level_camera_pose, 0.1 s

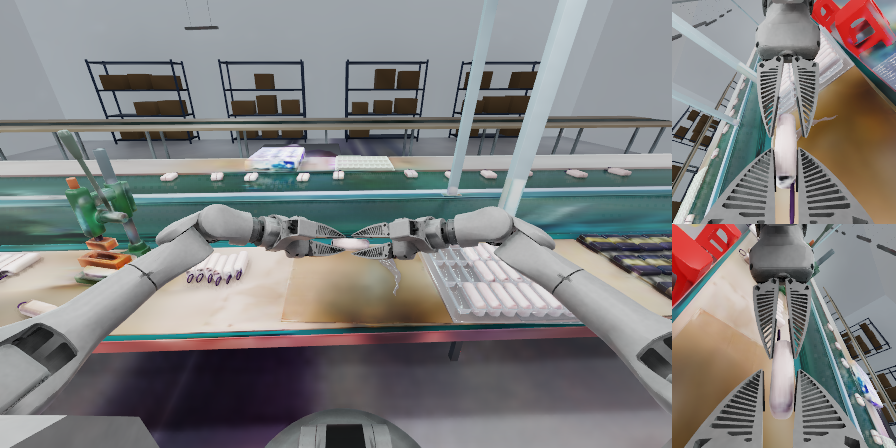R 60 397 644, -78 42 47, 2 -74 68, 42. L 9 394 646, 76 43 49, 0 74 -67, 28. Base. Camera 571, 0 46 89, 100 0 0
R515599411422542547502426568042 L502599411576543549500574433028 B500500500

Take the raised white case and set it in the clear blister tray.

R515599411422541548502426567031 L502599411576543549500575433022
